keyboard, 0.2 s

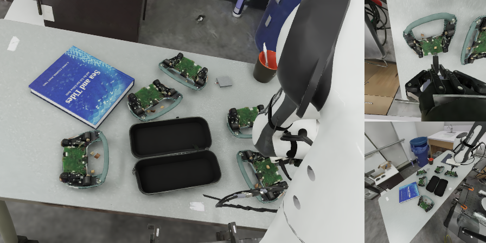R 458 788 449, 25 97 4, -13 0 99, 18. Camera 888, 15 82 55, 98 -18 0

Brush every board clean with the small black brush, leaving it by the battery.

> a2 f10 s4 e4 x18
